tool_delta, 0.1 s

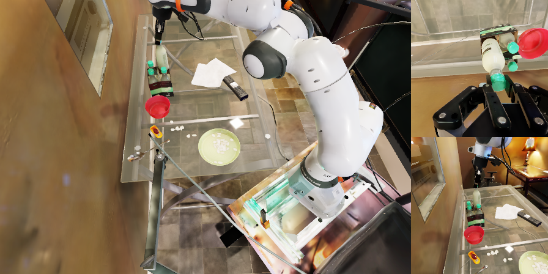R -206 621 880, -28 96 -1, 1 0 -100, 26. Camera 898, 0 85 53, 100 0 0

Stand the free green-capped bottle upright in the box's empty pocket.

R501501512500500500474
